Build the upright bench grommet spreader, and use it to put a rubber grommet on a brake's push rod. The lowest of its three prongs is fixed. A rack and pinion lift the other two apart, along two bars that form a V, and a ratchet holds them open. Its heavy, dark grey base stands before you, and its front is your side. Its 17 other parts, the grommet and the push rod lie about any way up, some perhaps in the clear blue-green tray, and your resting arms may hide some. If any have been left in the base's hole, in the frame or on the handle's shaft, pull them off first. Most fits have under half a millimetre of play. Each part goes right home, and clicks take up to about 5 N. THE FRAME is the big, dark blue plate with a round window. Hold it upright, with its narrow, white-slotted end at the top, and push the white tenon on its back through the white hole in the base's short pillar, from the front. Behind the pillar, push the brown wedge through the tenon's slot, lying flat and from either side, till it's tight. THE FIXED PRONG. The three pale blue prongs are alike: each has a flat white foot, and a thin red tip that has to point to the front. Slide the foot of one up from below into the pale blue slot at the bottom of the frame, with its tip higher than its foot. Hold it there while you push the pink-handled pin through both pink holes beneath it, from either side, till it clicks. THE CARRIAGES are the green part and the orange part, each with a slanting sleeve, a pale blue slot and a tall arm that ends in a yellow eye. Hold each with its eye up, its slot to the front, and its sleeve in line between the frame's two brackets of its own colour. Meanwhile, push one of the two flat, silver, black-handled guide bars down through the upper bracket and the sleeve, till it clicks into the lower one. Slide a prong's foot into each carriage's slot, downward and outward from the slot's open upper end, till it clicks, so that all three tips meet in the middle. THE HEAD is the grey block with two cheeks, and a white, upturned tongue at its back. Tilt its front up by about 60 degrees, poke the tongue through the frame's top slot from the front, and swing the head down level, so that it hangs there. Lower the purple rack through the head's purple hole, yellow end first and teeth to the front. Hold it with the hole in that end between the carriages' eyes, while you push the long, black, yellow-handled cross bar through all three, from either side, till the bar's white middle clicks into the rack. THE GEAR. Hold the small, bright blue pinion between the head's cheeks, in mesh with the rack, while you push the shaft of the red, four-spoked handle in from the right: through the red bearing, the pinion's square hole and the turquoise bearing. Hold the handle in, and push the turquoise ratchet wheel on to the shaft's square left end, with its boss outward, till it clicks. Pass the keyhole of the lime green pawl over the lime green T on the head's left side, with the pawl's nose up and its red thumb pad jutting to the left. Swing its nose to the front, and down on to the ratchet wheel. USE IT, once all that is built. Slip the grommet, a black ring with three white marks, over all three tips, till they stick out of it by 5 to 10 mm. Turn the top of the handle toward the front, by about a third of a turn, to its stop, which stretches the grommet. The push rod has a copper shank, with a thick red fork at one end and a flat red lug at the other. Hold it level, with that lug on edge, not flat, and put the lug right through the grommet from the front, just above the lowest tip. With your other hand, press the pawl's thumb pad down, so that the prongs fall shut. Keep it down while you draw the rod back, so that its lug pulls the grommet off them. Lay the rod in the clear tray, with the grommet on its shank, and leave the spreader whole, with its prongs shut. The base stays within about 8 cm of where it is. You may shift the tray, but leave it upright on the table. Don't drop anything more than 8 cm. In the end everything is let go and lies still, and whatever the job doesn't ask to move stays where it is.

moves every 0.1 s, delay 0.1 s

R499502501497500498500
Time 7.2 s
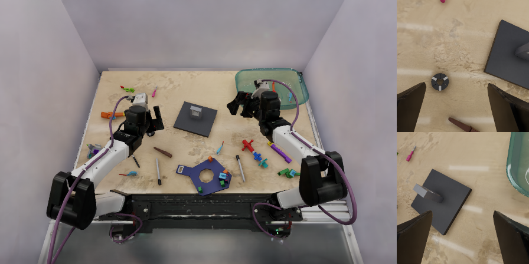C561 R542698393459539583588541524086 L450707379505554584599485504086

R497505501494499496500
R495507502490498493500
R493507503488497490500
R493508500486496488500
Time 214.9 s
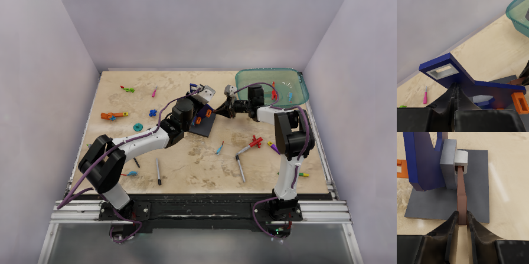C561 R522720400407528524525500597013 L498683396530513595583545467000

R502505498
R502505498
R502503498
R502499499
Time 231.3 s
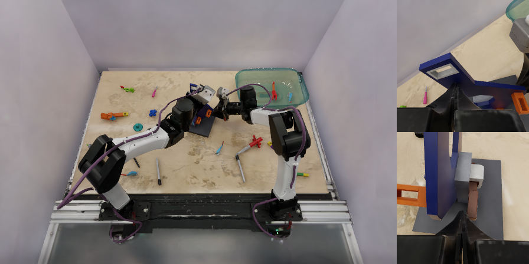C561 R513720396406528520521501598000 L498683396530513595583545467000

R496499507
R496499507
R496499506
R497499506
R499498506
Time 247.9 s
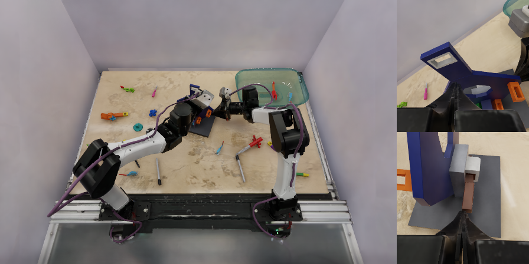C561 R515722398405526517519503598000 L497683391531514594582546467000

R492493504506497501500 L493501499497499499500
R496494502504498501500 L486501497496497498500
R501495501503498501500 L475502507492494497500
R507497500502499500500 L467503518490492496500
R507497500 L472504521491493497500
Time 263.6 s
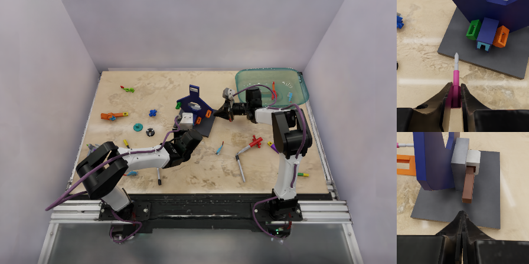C561 R519722397405526517519503598000 L485719368495545589600507502012

L503523468503496505490
L500527468503496505490
L505530462504498505490
L502528468503498505490
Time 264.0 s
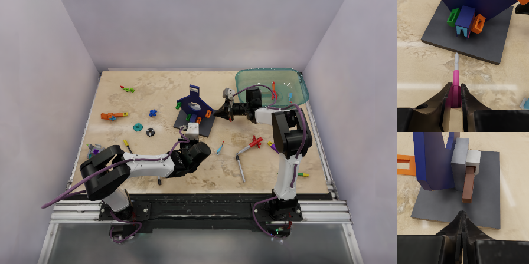C561 R519722397405526517519503598000 L493720359500541591600501500012

L499531472505497504490
L497534474506496503490
L497536473507497503490
L494537479505498505490
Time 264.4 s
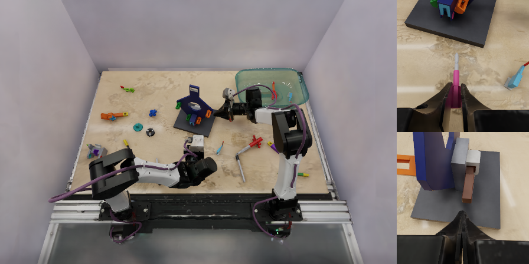C561 R519722397405526517519503598000 L500725350504537593600496497012

L488534490504496505490
L483527498503495506490
L482524499503495507490
L481520498502496508490
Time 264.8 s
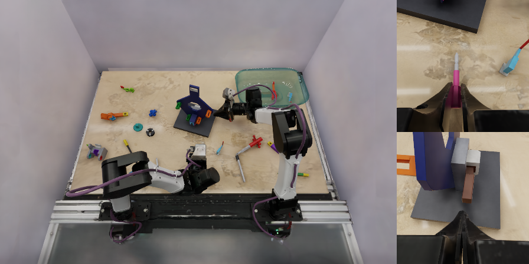C561 R519722397405526517519503598000 L502730346506535593600493496012

L481520498502496509490
L480520498502497510490
L479520497502497511490
L478519497501497511490
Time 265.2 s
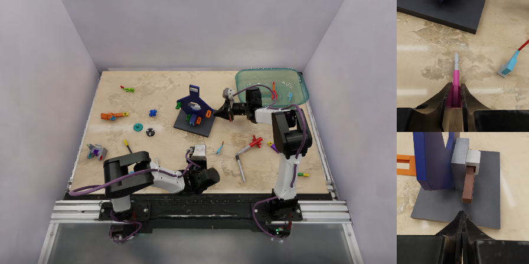C561 R519722397405526517519503598000 L503731346506534594599491497012

L479518497501497512490
L479518497501497512516
L480517497501497511516
L485512497500498509515
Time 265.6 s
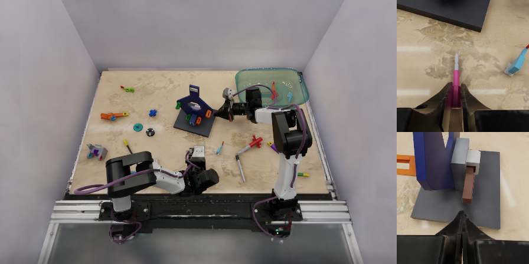C561 R519722397405526517519503598000 L500733346504534594600495498019

L492505498500499505500
L497501499
hold
hold
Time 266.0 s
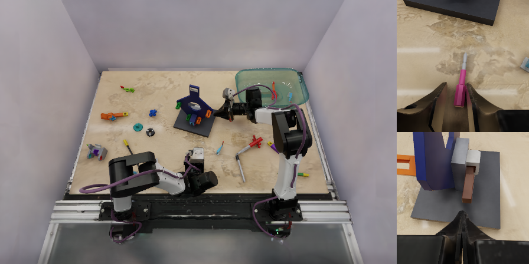C561 R519722397405526517519503598000 L497735346500533594600501500027

L501498494
L502496489
L502494485
L503491485
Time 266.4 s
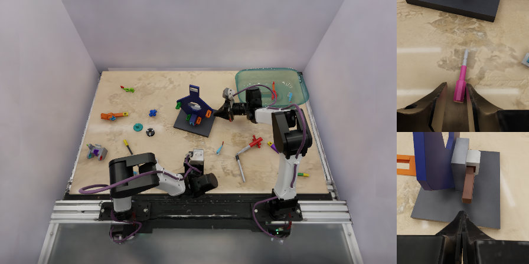C561 R519722397405526517519503598000 L496736344500533594600502499027

L503489485
L504487485
L505484488499500497500
L506481491500499496500
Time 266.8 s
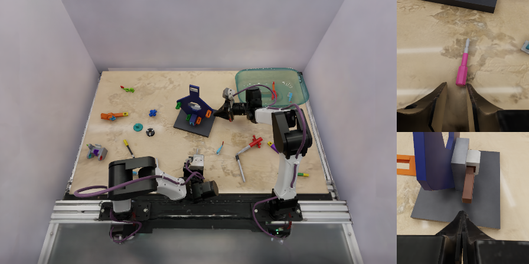C561 R519722397405526517519503598000 L496736338500534594600505498027

L513475495495501498500
L521470497491504499500
L528467502485508501505
L531470504480512503505
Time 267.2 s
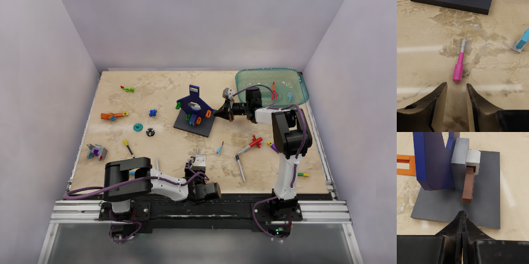C561 R519722397405526517519503598000 L499730336501536593600505497028

L529474506478517506508
L528477508478520507505
L527478507478524507508
L529477507479527505505
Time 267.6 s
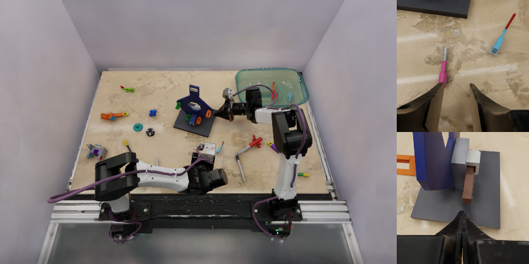C561 R519722397405526517519503598000 L506724339508551585599507486037

L529476508481529503500
L529476509483530500500
L531479512486532498500
L532482515488532496500
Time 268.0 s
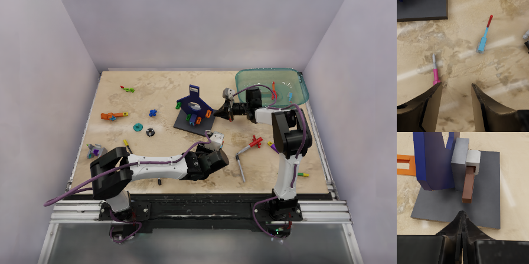C561 R519722397405526517519503598000 L511721343520566572593509465041

L529483511492526494500
L529488509495520492500
L529494507498515492500
L528498507499511492500
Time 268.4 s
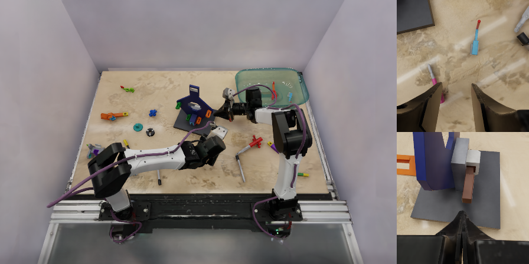C561 R519722397405526517519503598000 L513721346530574561586507449041

L526499509500509492500
L523497510500507491500
L522495512500506491500
L520495512500505491500
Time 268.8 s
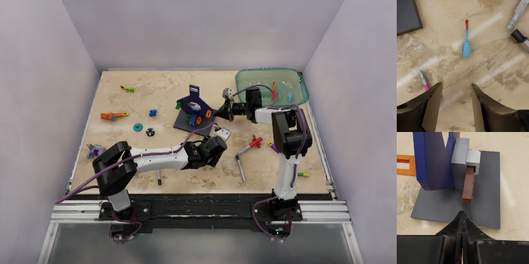C561 R519722397405526517519503598000 L516724346533574558583506444041

L519498511500505492500
L519497510501505492500
L518494508501505492500
L516493507501505492500
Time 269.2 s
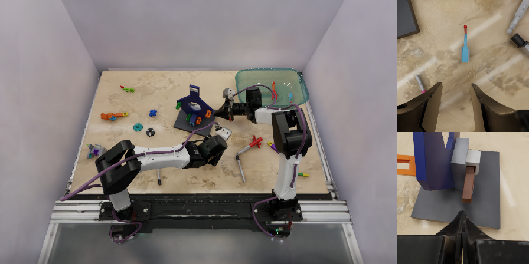C561 R519722397405526517519503598000 L517726347535574558583505444041

L514492506500504493500
L513493506500504494500
L512493506500504494500
L512493506500504494500
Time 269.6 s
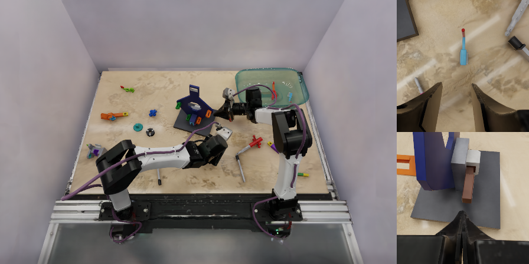C561 R519722397405526517519503598000 L518725348536573558582505443041

L511493505500504494500
L510494503500503495500
L507495501500502497500
L505497500
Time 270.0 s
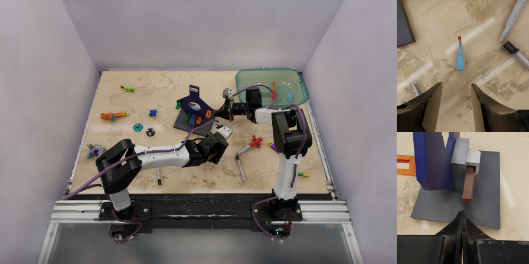C561 R519722397405526517519503598000 L520724349540572556581501441041

L502498501
L501498501
L501497501
L501497501
L501497501
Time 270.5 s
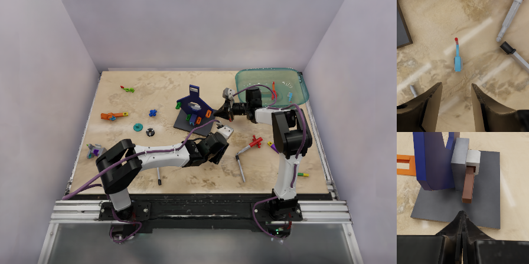C561 R519722397405526517519503598000 L521724349542572556580500440041

hold
hold
hold
L498501500
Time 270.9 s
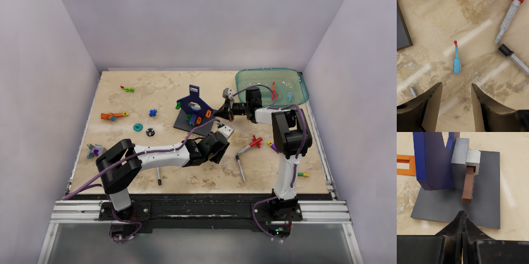C561 R519722397405526517519503598000 L521724349542571556580500440041

L498501500
L501510503
L504517506
L504517506
L506516509501499499488
L508510511501499498488
L509508511502499497491
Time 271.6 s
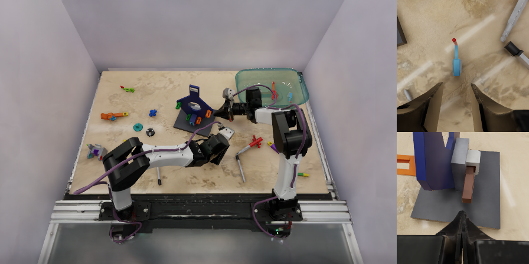C561 R519722397405526517519503598000 L522730350540573555580501441034

L508507510
L507505509502500497500
L507503509502500497500
L508502510502500497500
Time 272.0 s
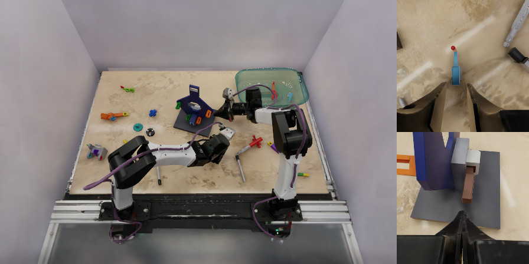C561 R519722397405526517519503598000 L523733352539573556581501441029

L508503509
L508503509
L506502507
L505500506
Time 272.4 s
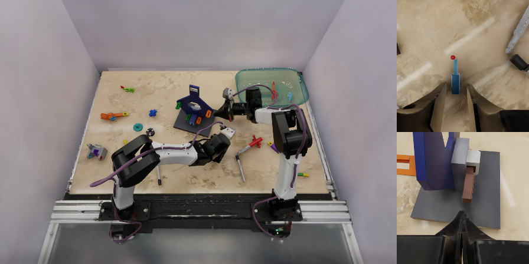C561 R519722397405526517519503598000 L524735353540573556581501442029

L504498504
L504497503
L504498503
L503498503
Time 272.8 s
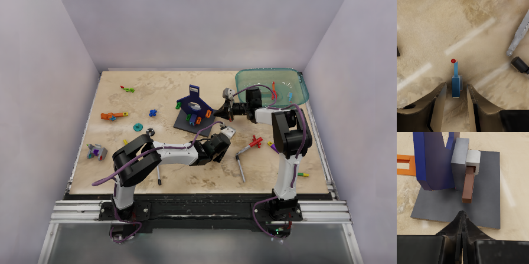C561 R519722397405526517519503598000 L525735354540572557581501442029

L503498503
L502499501
hold
hold
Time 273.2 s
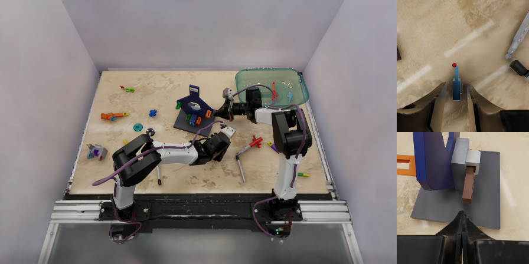C561 R519722397405526517519503598000 L525735355541571557581500442029

hold
hold
hold
L499501499499500501471
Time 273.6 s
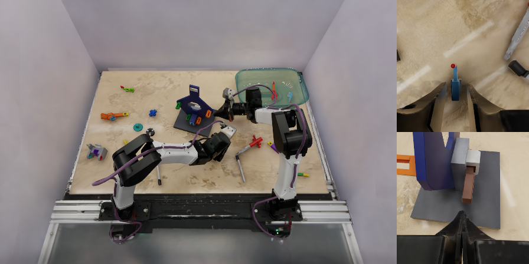C561 R519722397405526517519503598000 L526735355541571557581500441029

L499501499500500501471
L499501500500500501482
L499501500500500501493
L499501499500500501493
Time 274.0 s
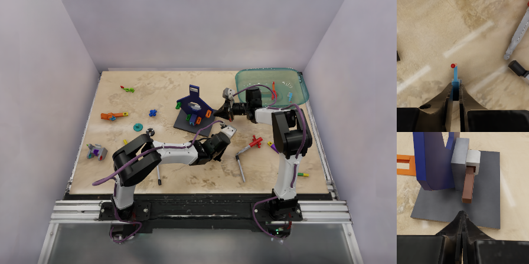C561 R519722397405526517519503598000 L526735355541571557581500441008

L499501499500500501493
L499495499
L499490500
L499485500
L498480500
L497483499
L497485499
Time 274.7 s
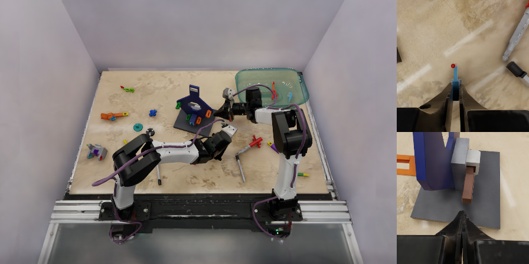C561 R519722397405526517519503598000 L526733355541572556581501441008

L497486499
L499485500
L500484501
L500484501501500497493
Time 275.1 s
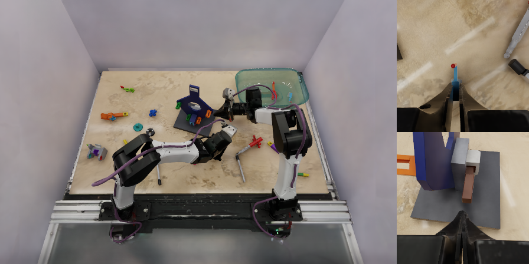C561 R519722397405526517519503598000 L525734355539573556581501441008

L500484501501500497493
L501487501
L501494500
hold
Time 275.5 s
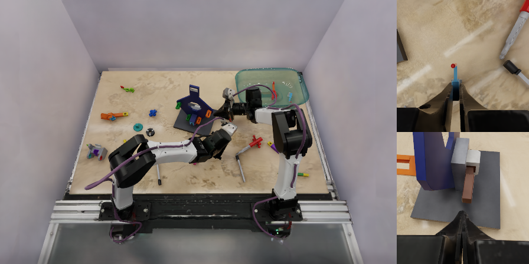C561 R519722397405526517519503598000 L526729355541571557581500441008

L499505499
L499505499
L499504499
L499504500
L499504500
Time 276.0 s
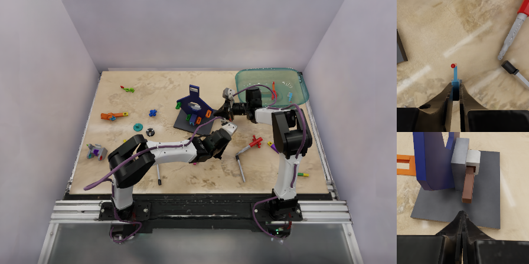C561 R519722397405526517519503598000 L526728355542571556581500441008

L499504500
L499504500
L499504500
L499504500
L497492500500499501493
L496480500500498501493
L484474502499491502493
L474468505499483501493
L462470507500476501493
L454475509500471501493
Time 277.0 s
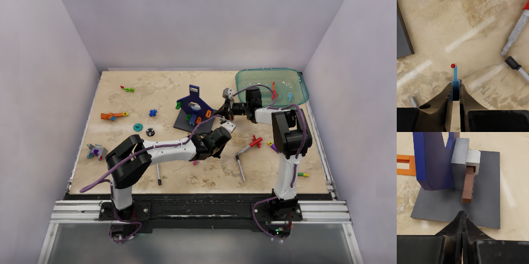C561 R519722397405526517519503598000 L522725355536574556584501445008

L450483510501469502493
L447490511501468502493
L445496511502467502493
L443500510502467502493
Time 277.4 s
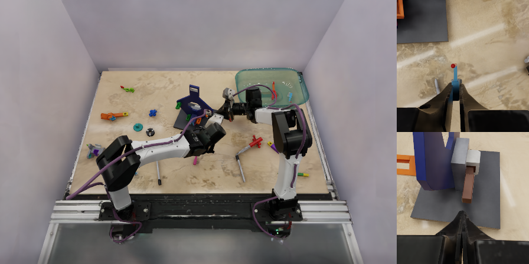C561 R519722397405526517519503598000 L511721358520575563595501468008

L440505509502467502493
L439508509502467502493
L439510509503468502493
L439510508503468502493
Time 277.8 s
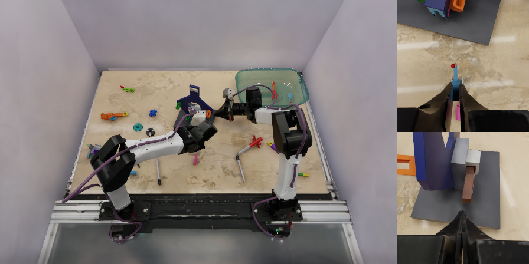C561 R519722397405526517519503598000 L497722362501575566600501496008

L454507504503476502493
L455507503504476501493
L454508503505476501493
L459507501504480502493
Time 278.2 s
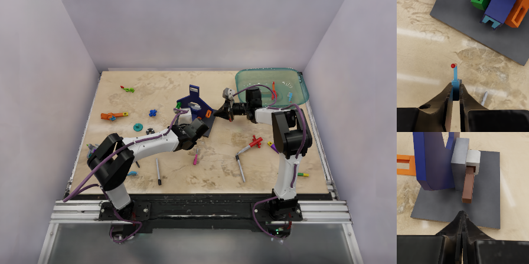C561 R519722397405526517519503598000 L485726364487575564598501519008

L454509502504478502493
L453510502505477502493
L459509499505480502493
L466511499505484503493
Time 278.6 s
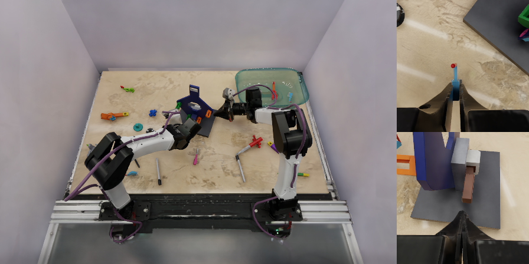C561 R519722397405526517519503598000 L474729365475575561593500538008

L477512499505488503493
L483510499504492503493
L487508499504494503493
L488508499503496504493
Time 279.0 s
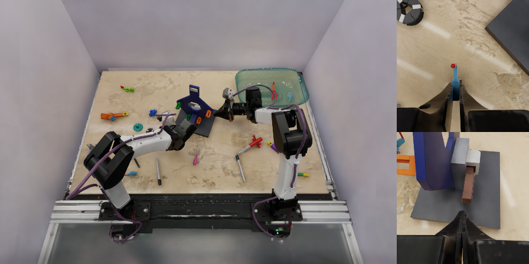C561 R519722397405526517519503598000 L470732365470574560589498546008

L488509498503496504493
L487508498502496505493
L488507498502497505493
L488506498502497505493
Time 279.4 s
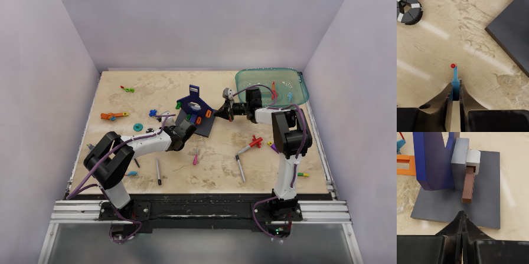C561 R519722397405526517519503598000 L470733366471574560588497547008

L488506498502497506493
L487506497502497506515
L488506497501497505515
L492504498501498503514
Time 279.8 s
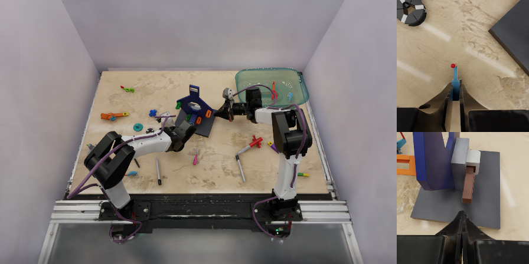C561 R519722397405526517519503598000 L468734365468573561588499548015

L497501500
hold
hold
hold
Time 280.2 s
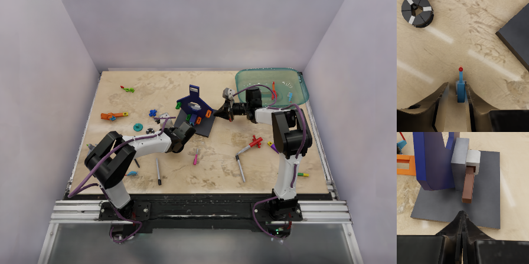C561 R519722397405526517519503598000 L467734365466571561587500549022

L503496496
L505492492
L507487488
L509483485
L511479487
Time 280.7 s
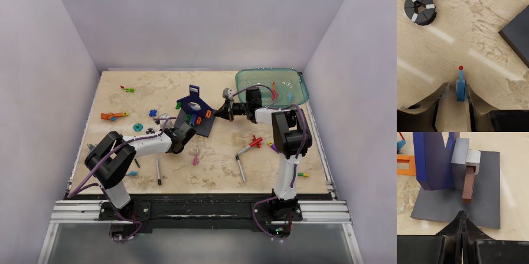C561 R519722397405526517519503598000 L466734364464572560586501550022

L511474492
L512471498498502497500
L513470500494502496500
L515475503488503494500
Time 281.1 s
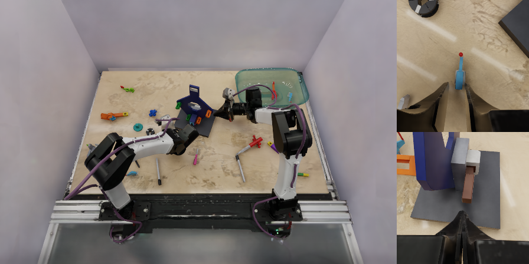C561 R519722397405526517519503598000 L468731361464572559587503550023

L515481503481504492500
L512489502475505491506
L509495499471506491506
L507497495469507491509
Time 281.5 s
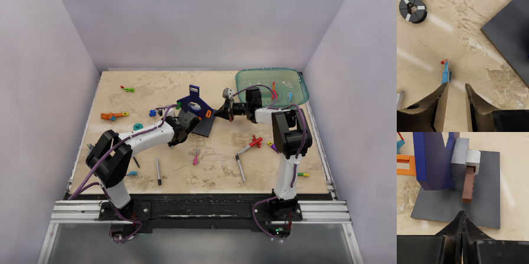C561 R519722397405526517519503598000 L472725366469580551586501551026

L507494492469508489505
L505489491469508488508
L502487490469507487505
L500485488470506487507
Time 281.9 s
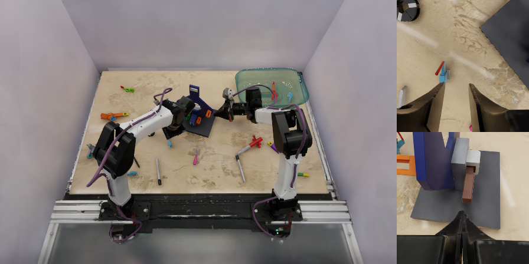C561 R519722397405526517519503598000 L472724369476592531587506549035

L498484486471505486500
L497481483472504485500
L496478483472503483500
L496476483473502481500
